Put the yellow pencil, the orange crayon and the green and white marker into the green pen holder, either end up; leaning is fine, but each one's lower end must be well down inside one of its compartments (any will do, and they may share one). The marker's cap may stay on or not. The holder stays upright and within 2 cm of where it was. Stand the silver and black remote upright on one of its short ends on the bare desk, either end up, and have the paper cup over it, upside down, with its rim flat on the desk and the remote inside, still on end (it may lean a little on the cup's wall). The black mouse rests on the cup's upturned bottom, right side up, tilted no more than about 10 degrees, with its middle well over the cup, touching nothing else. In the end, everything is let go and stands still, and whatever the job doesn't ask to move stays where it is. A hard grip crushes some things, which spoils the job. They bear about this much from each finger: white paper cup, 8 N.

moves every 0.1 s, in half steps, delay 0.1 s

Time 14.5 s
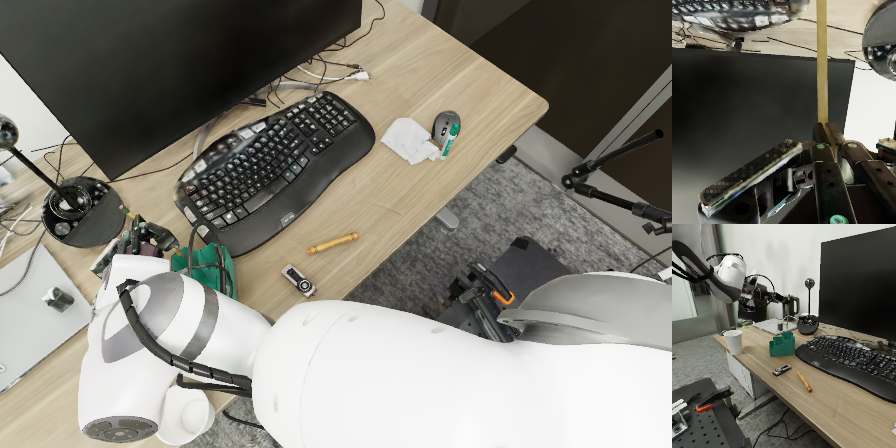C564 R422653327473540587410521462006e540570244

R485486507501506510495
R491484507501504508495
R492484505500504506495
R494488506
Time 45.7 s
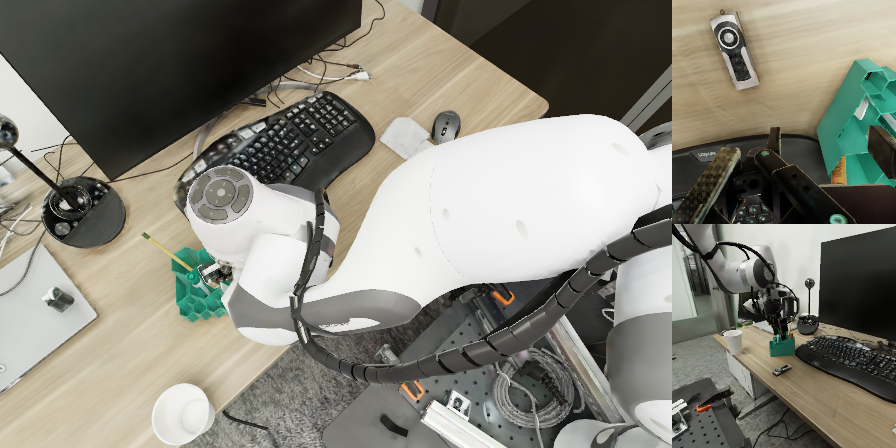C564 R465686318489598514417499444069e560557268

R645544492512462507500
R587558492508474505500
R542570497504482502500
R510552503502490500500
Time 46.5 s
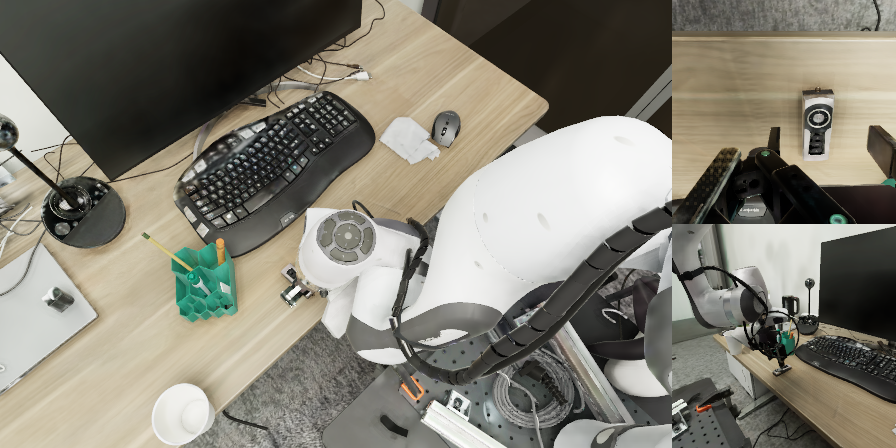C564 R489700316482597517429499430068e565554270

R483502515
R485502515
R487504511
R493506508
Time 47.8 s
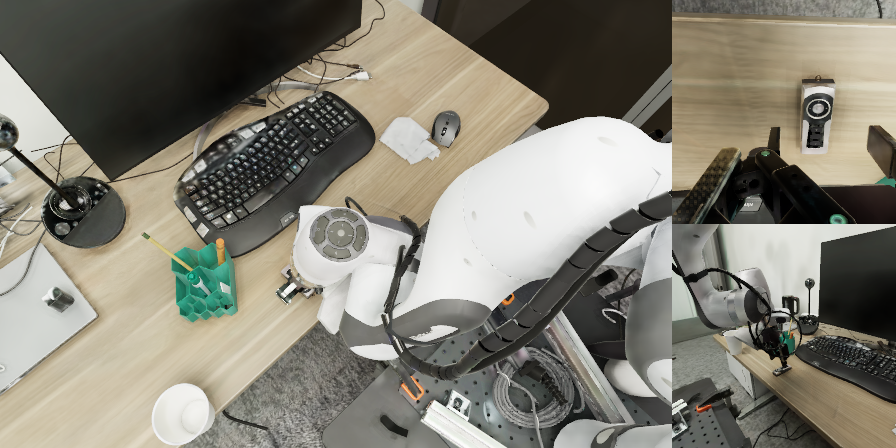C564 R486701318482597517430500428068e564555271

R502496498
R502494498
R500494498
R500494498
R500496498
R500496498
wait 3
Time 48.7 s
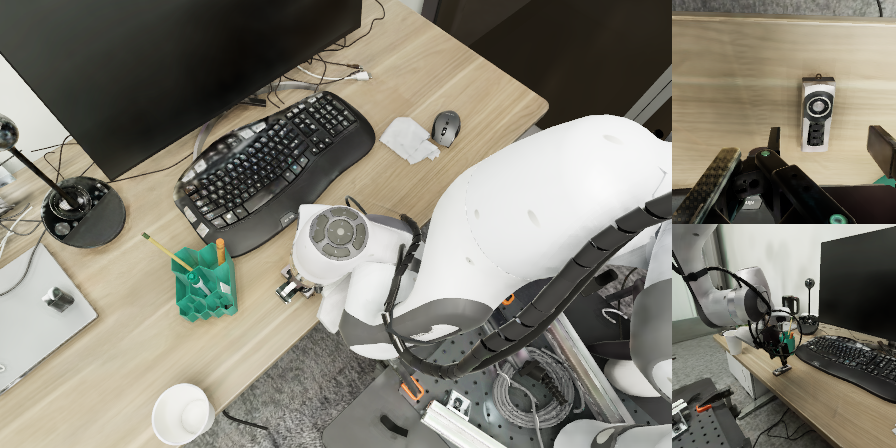C564 R486700318482597518430500428068e564555271

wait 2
R496520502
R489536507500498500500
R489554507
R487566509
R485568511
R483562513
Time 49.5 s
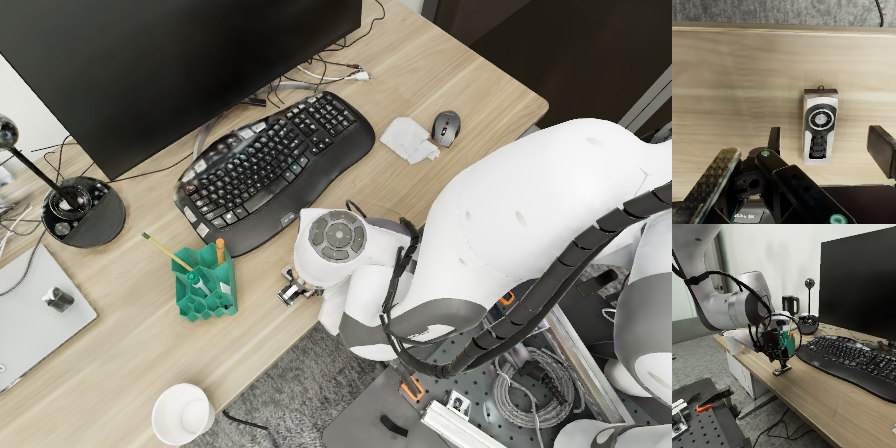C564 R487705318484597516430500428068e563557272

R481546513
R481532513504498504500
R479520511504498504500
R481514511506498504500
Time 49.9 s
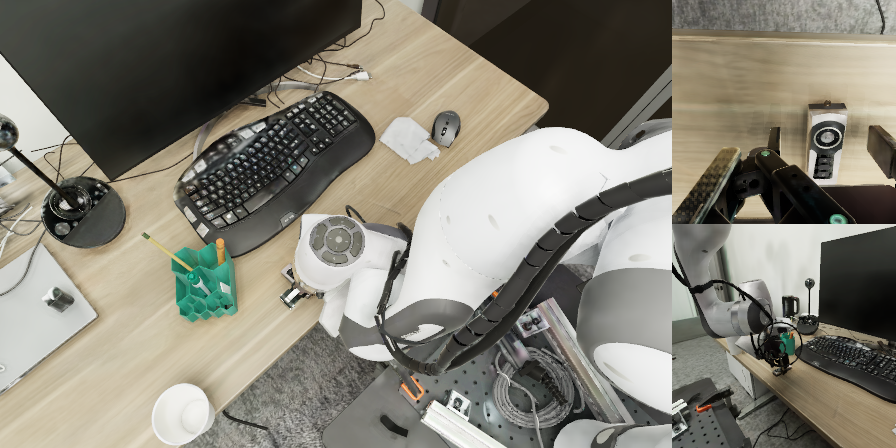C564 R487710318484597516430500428068e560560273

R481514511506498504460
R483514509504498504460
R485516507504500504460
R490514505502500502460
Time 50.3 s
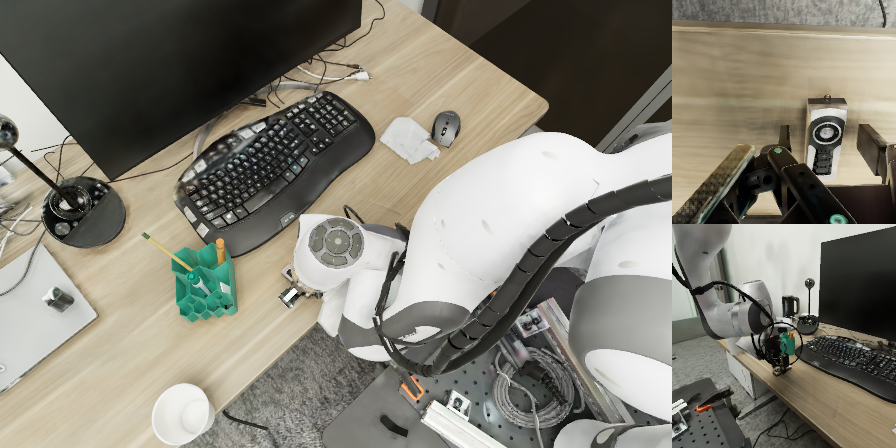C564 R486710319483597517431500428050e559561273

R494508506502500502460
R498504502500502500466
R500500500500502500472
R502500498500502500472
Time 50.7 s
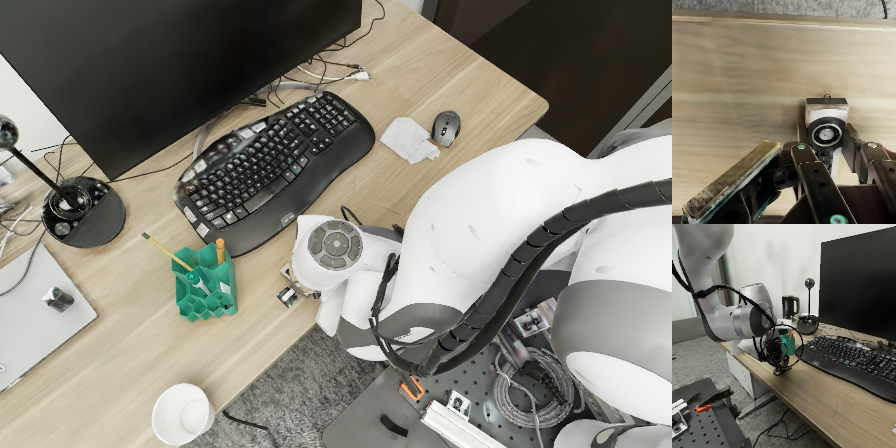C564 R485711320482597518431500427028e557563273

R502500498500502500472
hold
hold
hold
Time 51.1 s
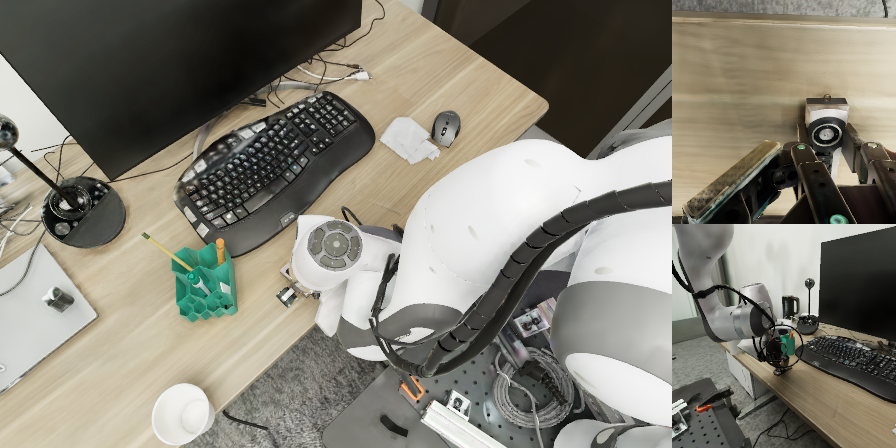C564 R485711320482597518430500428028e557563273

hold
R504464500498498498490
R506428502498496496490
R530416528500484478490
R554412556501470458490
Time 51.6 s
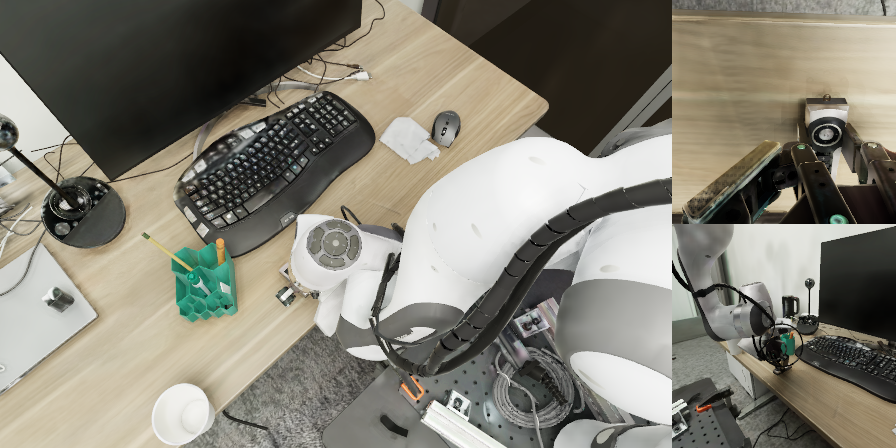C564 R484710320482597518431501428028e558562273

R574424580502458442490
R582440590503450436490
R580460588501446432490
R574472582499444430490
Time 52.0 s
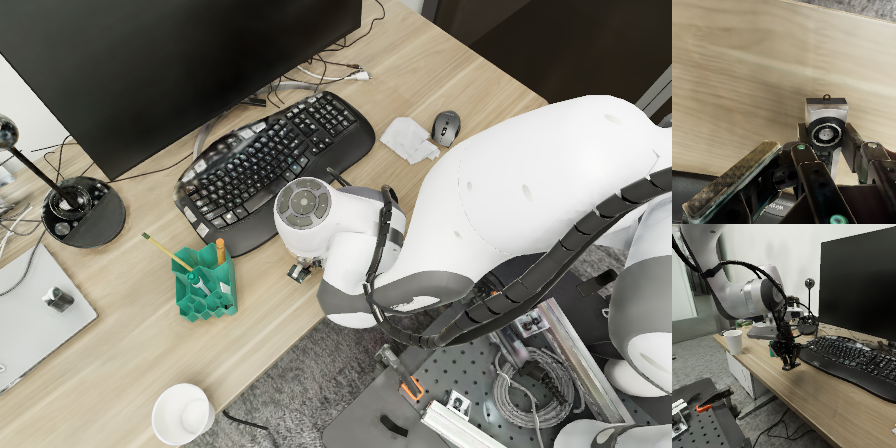C564 R494701331506598519447519417028e563558274

R568480579499444428490
R562488581497444428490
R560492583497446428490
R558492582497446428490
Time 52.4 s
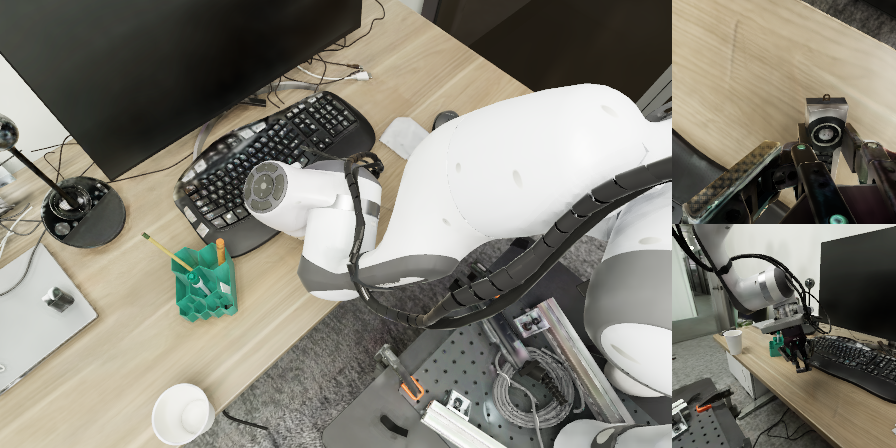C564 R506697343534590526480534408028e561561275

R556490582499446426490
R556486582499446426490
R556484582497446424490
R558482582497448424490
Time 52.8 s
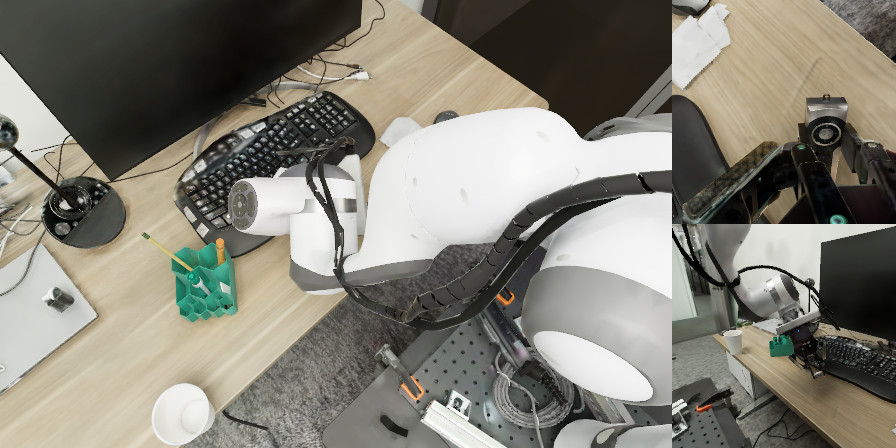C564 R516697355554573541518537409028e554568277

R560482585497450424490
R564482587497450424490
R568480589497452424490
R570480591497452424490
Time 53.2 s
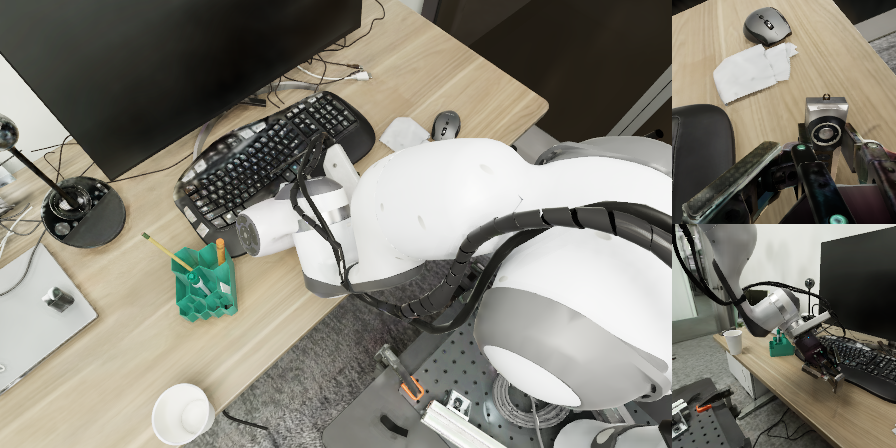C564 R525695368564550558553526420028e549576277

R564492579497460432490
R557506566496466442490
R541506537495480460490
R525502514496490476490
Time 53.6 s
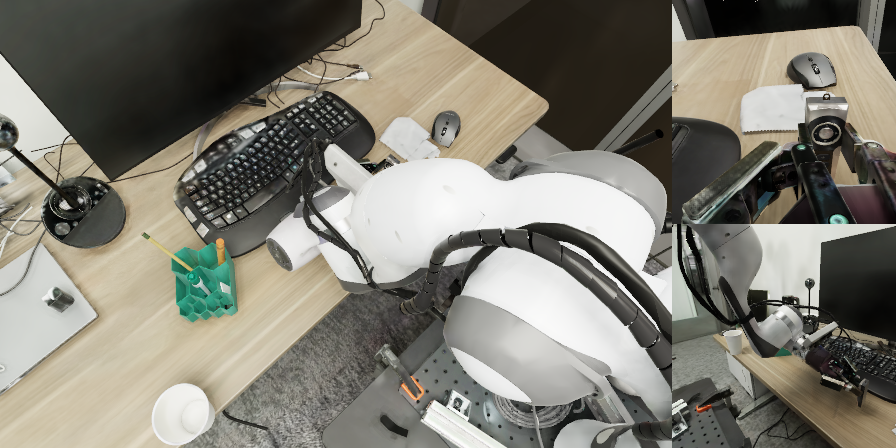C564 R534695381562529573575508434028e546582277

R510496499495498486490
R502488494495500492490
R502488494494502494490
R506488496494502494490
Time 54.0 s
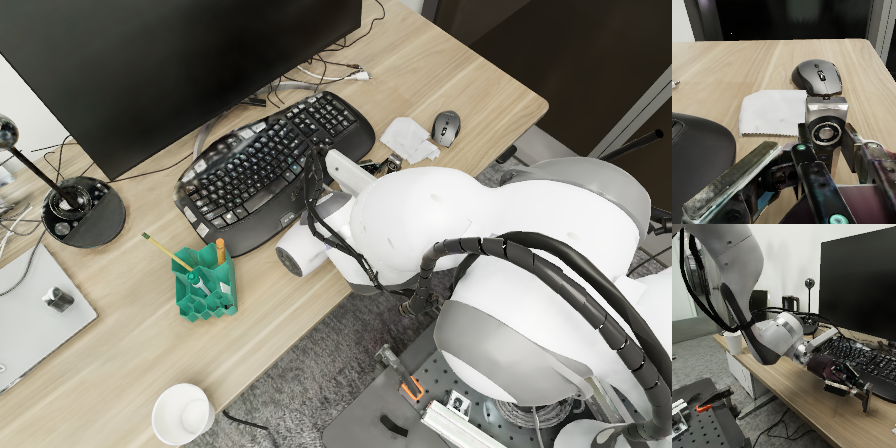C564 R535697383560525576578503437028e545585278

R508488497494504494490
R508490497496504498490
R506494494
R504498494
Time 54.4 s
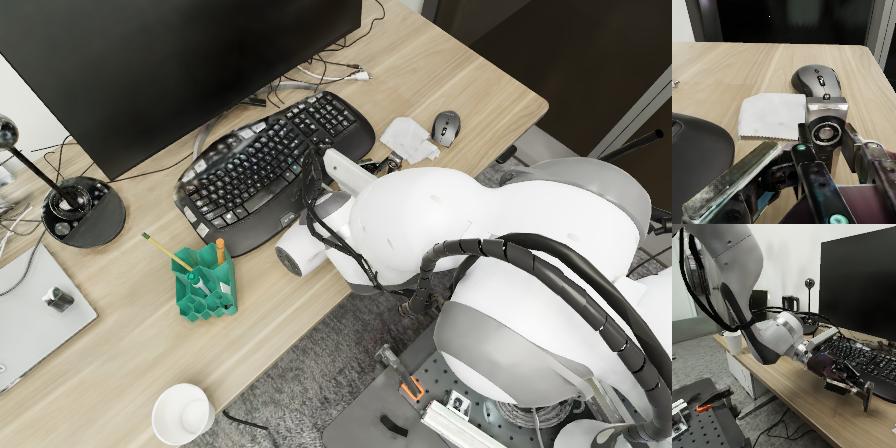C564 R535695383561524575578500437028e544585277

R504500494
R504502494
R504502496
R504504496
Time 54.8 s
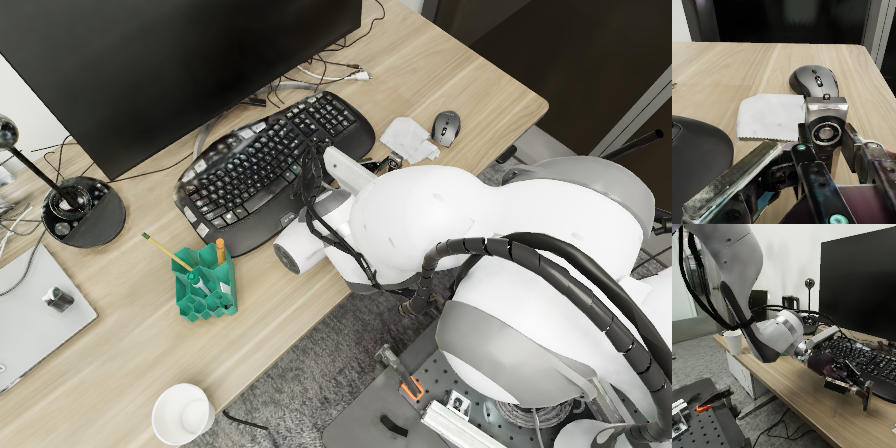C564 R535695383562525575577500436028e545584277

R504504496
R502504496
R500502496
hold
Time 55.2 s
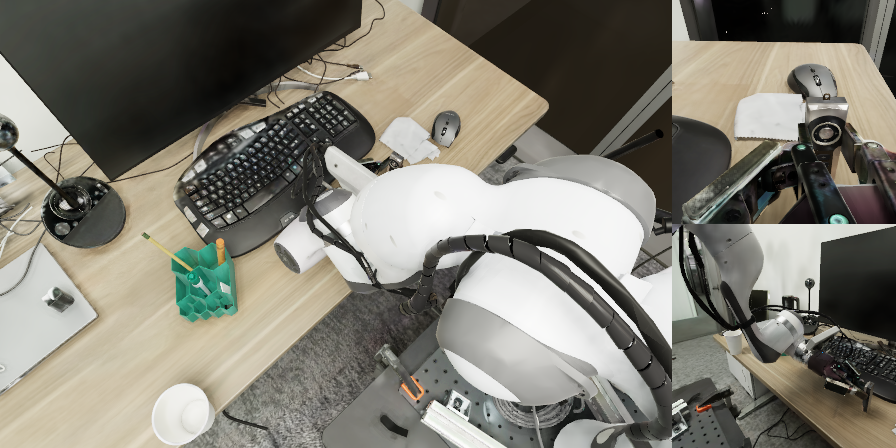C564 R536695383562525574577500436028e545584278

hold
hold
hold
hold
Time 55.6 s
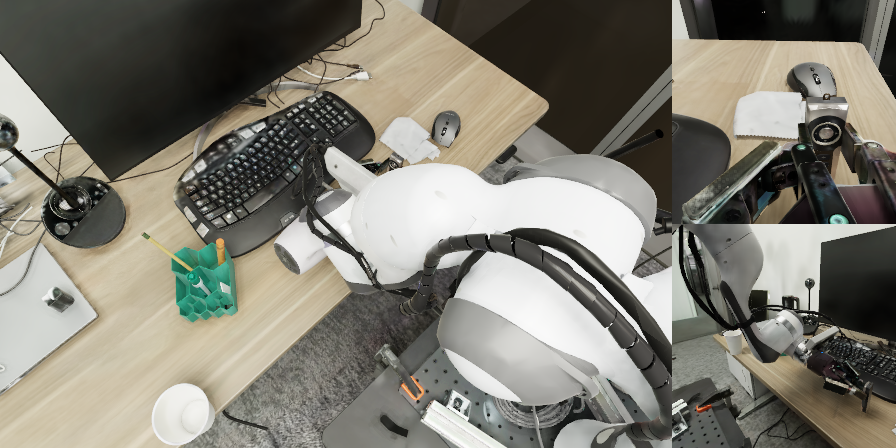C564 R536695382562526574577500436028e545584278

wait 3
R498506502502500498490
R498512504504500496490
R496512504504500496490
R496518506504498496490
R495524508504498496490
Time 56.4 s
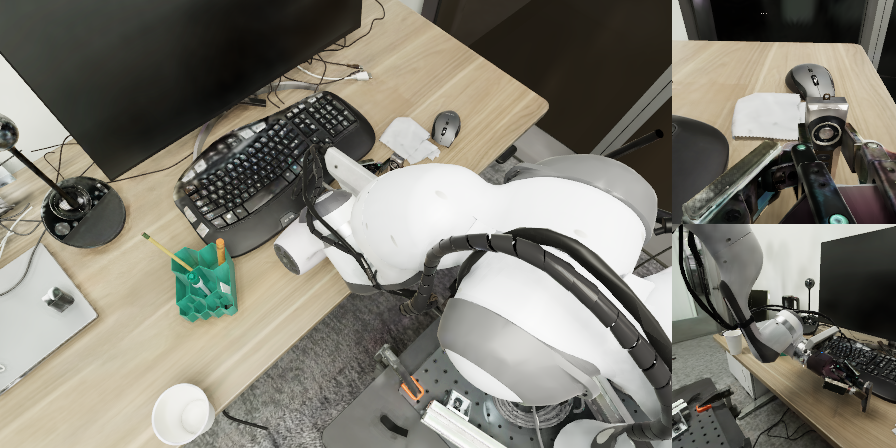C564 R536695382563525574576499436028e545584278

R493526510504498496490
R493528512506498496490
R489528513506498498490
R487528515506498498490
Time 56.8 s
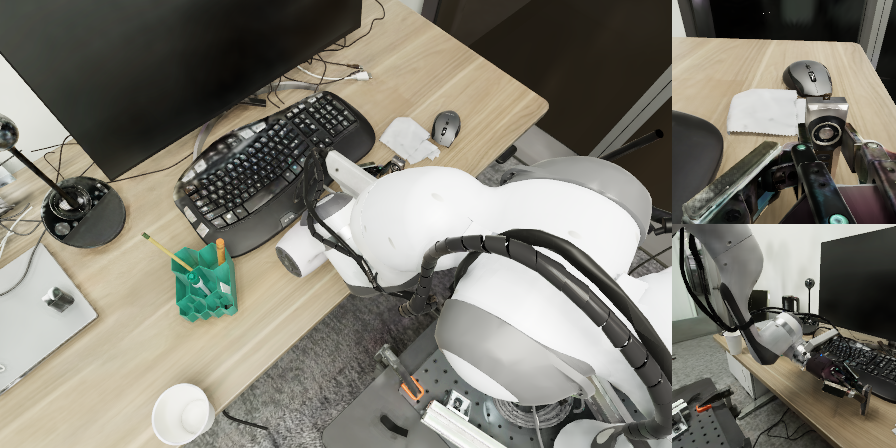C564 R537697381563525574576498436028e545585278

R485528515506498498490
R485530517506498500490
R485530517506498500490
R485532517506500500490
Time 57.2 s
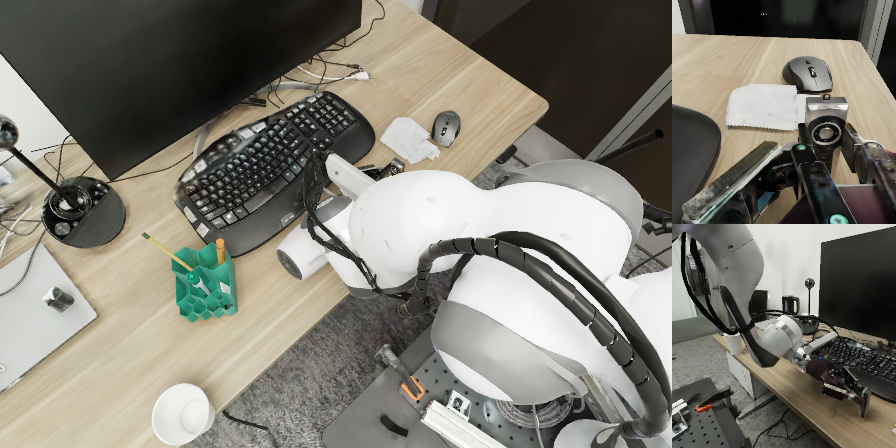C564 R537699381563525574577497436028e544587278

R487532517506500500490
R487534517506500500490
R487534517506500500490
R500500500500500500490
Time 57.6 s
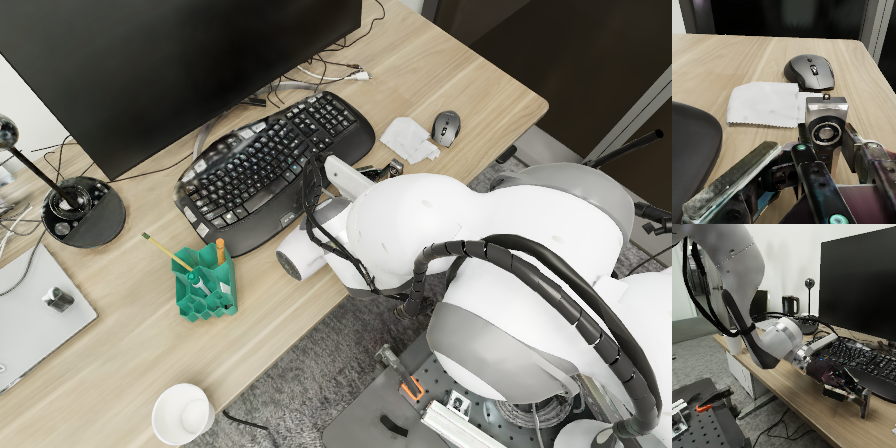C564 R536700382563524574577497436028e544588278

R500500500
hold
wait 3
R500502500500500500530
R500502500500500500530
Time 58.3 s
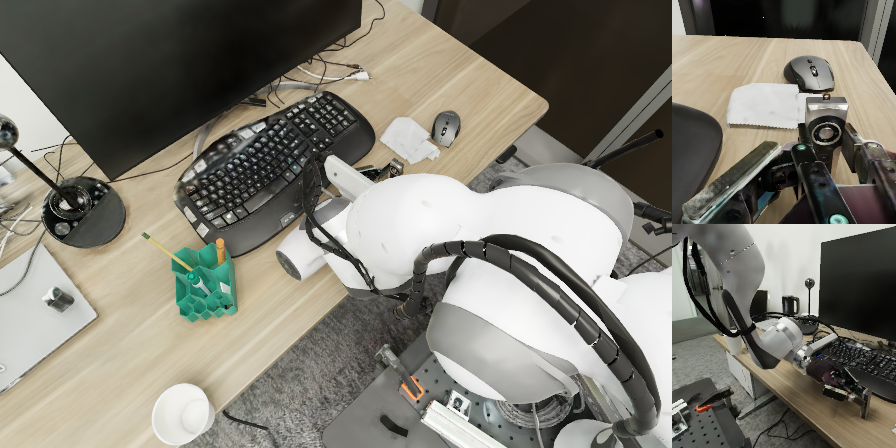C564 R537700382563523574577497436028e544588278

R498502500500500500530
R498500500500500500521
R485478483502500500512
R470456466
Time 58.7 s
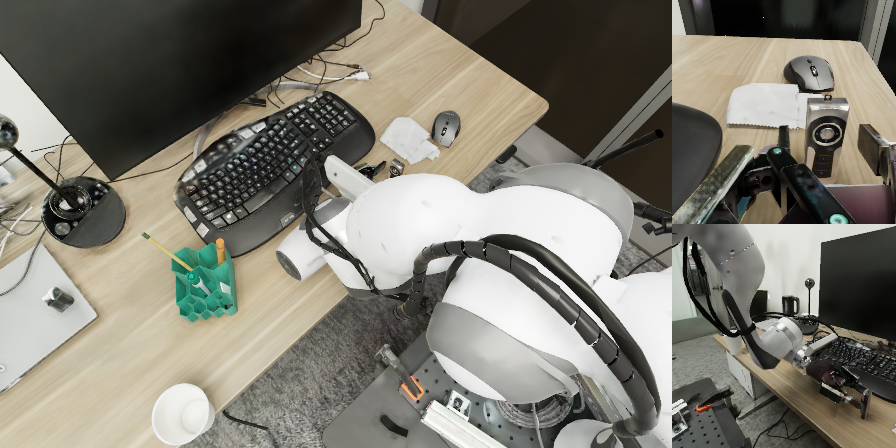C564 R536700382563523574577498436057e544588278

R456436449500498502500
R449424434
R435430407480494495467
R426442386463490489467
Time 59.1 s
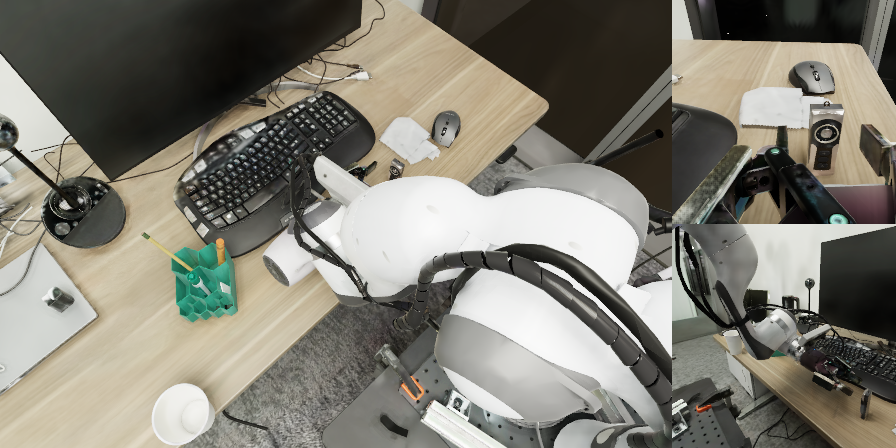C564 R530693376562525575577498437057e544582274

R413454367443484486470
R406458357433480483481
R402458353429476483491
R402462353427472483500
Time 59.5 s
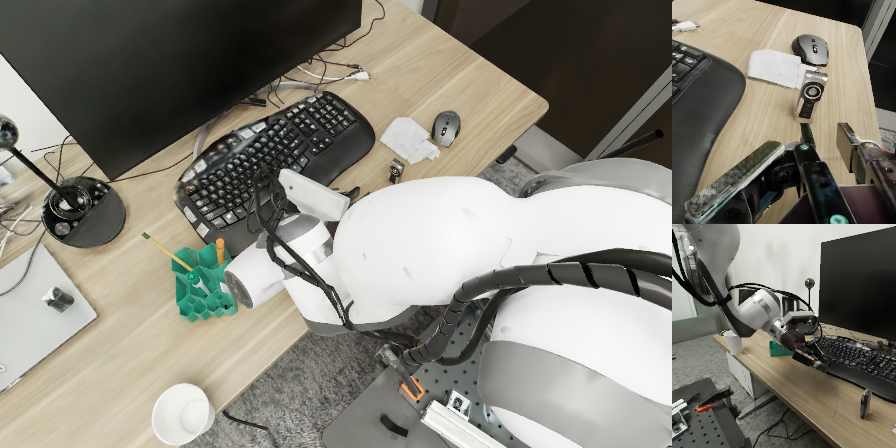C564 R515687357558542570581478446025e547572268

R402466355427466485500
R404470357427462487500
R404474359429456489500
R402478363428452491500
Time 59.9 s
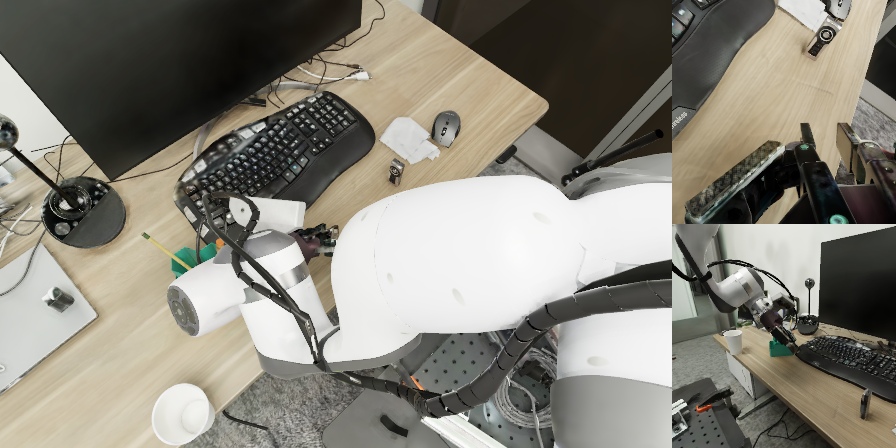C564 R498682333550562560586457473025e552563263

R398480364430448495500
R396482364432446497500
R389482366434442501500
R385482367436438503500
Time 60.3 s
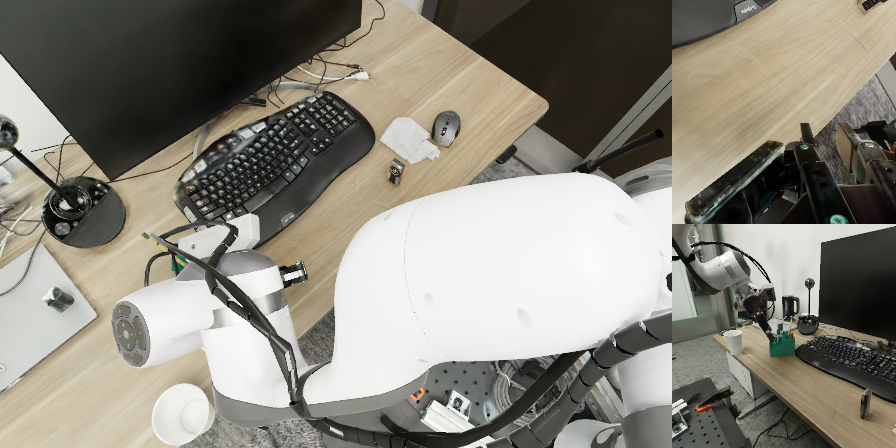C564 R483677310539580547586451512025e555557261

R381482367439434506500
R379482369441434508500
R379484367445432510500
R377484367447430514500
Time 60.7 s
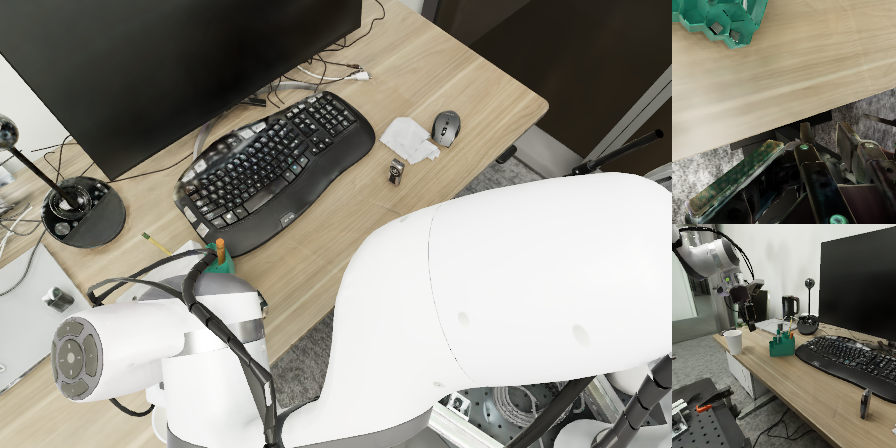C564 R467672288523592531576463553025e557555259

R375486367449428516500
R373488369451426518500
R384510383457434517500
R393534398461442515500
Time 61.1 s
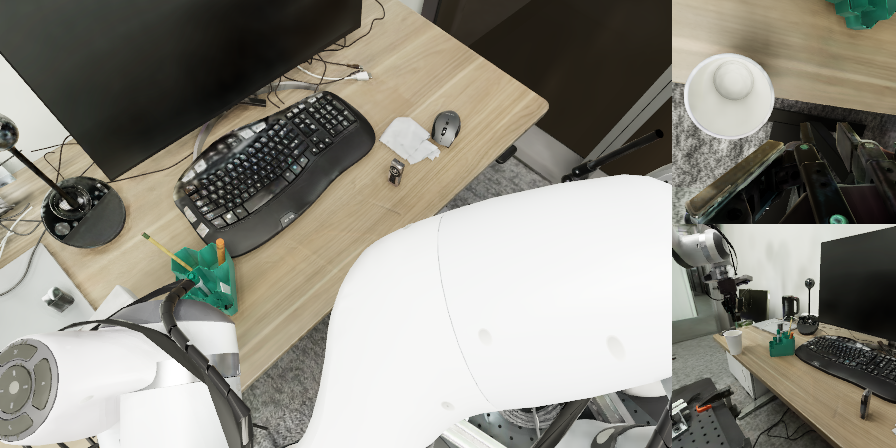C564 R451666266507599514552484584025e557556259

R420574436471462510500
R444606468479478507500
R461594491486492503500e455568541
R470570502490496501500e465556534
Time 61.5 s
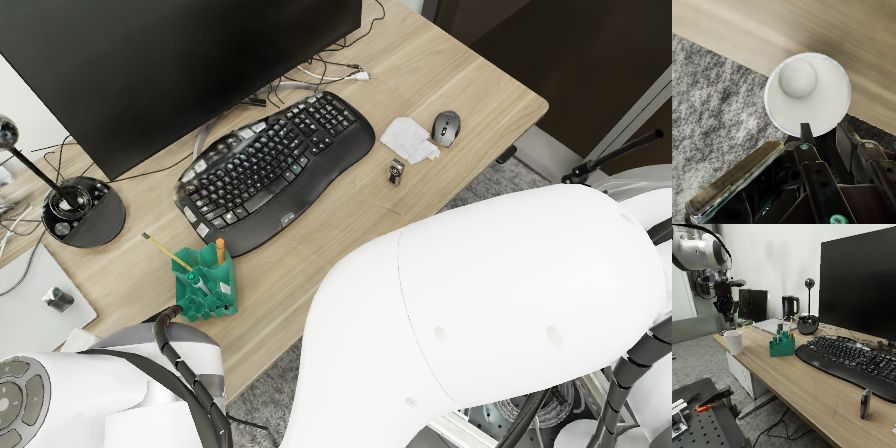C564 R443672255500600503535497594025e553560261

R473540506
R473520508
R475514506
R477516506
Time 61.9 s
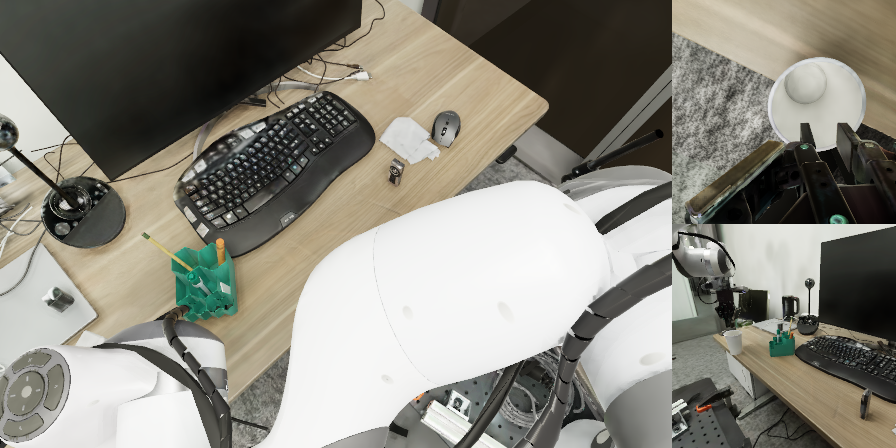C564 R442677255500600500534499594025e551564264

R484518505
R488518503
R494514502
R496506500
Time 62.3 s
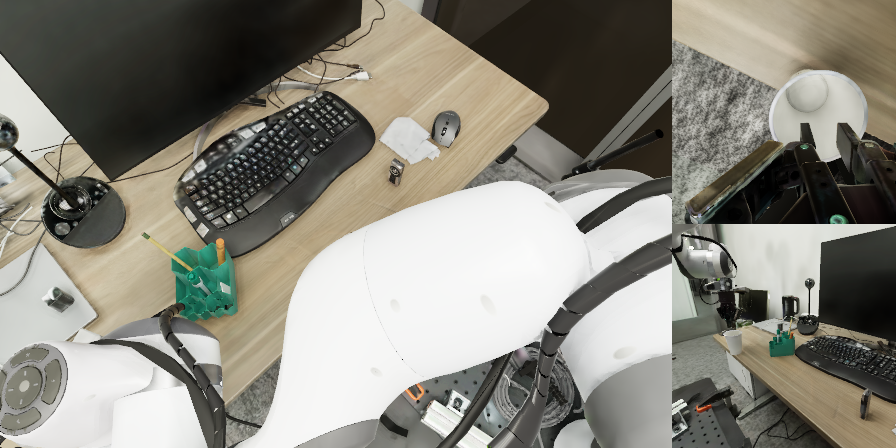C564 R440679256500600500534500594025e550566265

hold
R502494498
R504492500
R506494500
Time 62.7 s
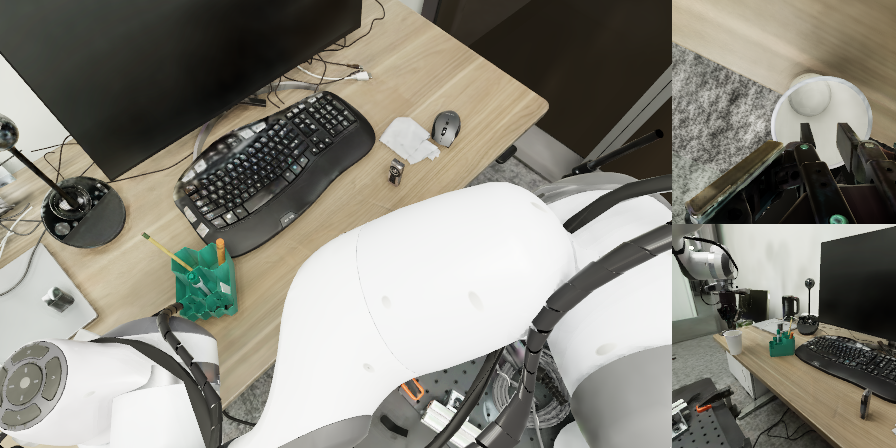C564 R439680256499600499534501594025e549567266

R508496503
R508496503
R508496503
R508496503
R508496503
R508496503
R508498503
R508498503
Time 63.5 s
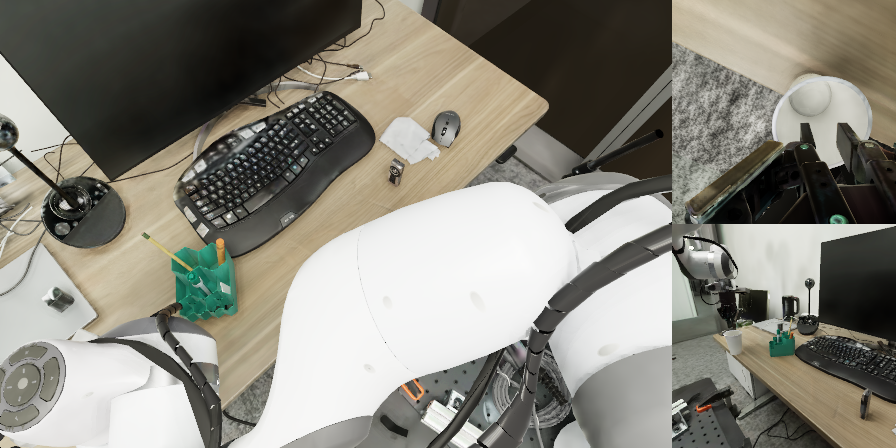C564 R439679256499600499534501594025e549567266

R506500500
R506502500
R504502500
hold
